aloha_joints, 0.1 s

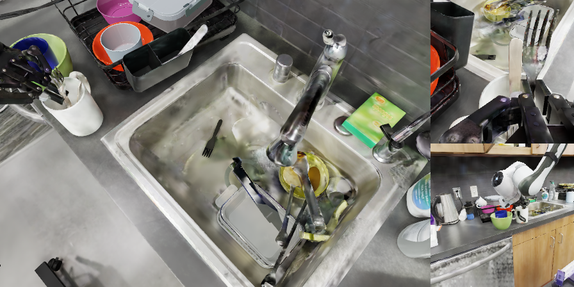R joints -3 3 39 -137 -61 108 -43, 465 91 122, 35 -76 -55, -90 -43 2, 13. Camera 417 -356 560, 34 30 -89, 65 -76 0
[-0.060, 0.052, 0.675, -2.392, -1.071, 1.890, -0.754, 0.15]

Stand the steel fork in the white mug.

[-0.058, 0.079, 0.675, -2.388, -1.086, 1.886, -0.731, 0.00]
